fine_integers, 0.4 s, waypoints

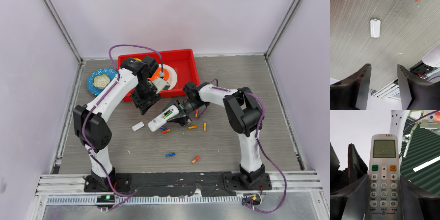R 241 38 174, -50 86 -10, -86 -51 0, 47. L 282 146 178, 3 -8 -100, -81 -59 2, 43. Camera -176 18 947, 50 3 -86, -1 -100 -4
24110,3800,17450,-16771,9596,15238,4654,28209,14584,17808,27453,-14009,990,4321

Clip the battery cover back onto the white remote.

24111,3798,17470,-16760,9590,15247,3580,28893,17156,4664,27181,-15677,64,4428
